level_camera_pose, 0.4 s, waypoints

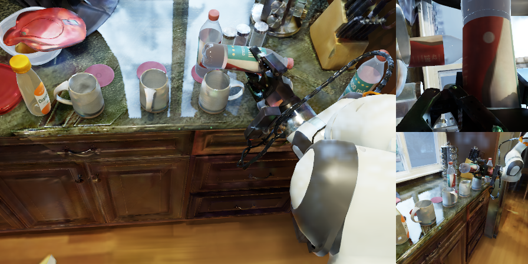R 188 673 659, -56 -18 81, 14 -98 -12, 62. Camera 1091, 8 84 54, 100 -9 0
R547668415444482581514402488062

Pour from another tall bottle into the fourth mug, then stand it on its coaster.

R548669415447479582519403488022
